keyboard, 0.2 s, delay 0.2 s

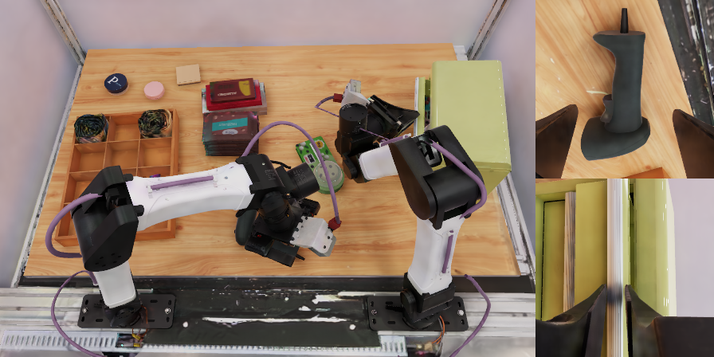R 304 802 602, 73 11 68, 18 -98 -4, 17. L -11 850 329, 23 97 -11, -44 0 -90, 88. Camera 936, -3 88 48, 100 3 0

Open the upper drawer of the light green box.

R> a4 w1 x14
